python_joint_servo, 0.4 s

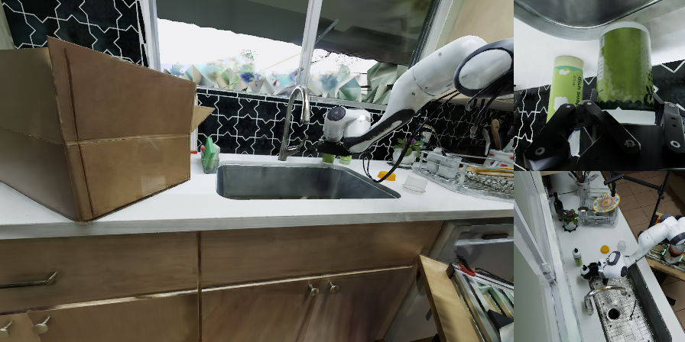R joints -27 33 -14 -91 -68 147 99, 570 594 332, 82 11 -56, -13 99 -1, 66. Camera -515 418 510, 81 49 -33, 54 -83 10
arm.servo_j([-0.471, 0.575, -0.237, -1.582, -1.194, 2.572, 1.728])
arm.gripper.move(0.066)

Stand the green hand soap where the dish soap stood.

arm.servo_j([-0.470, 0.545, -0.230, -1.573, -1.148, 2.543, 1.670])
arm.gripper.move(0.040)
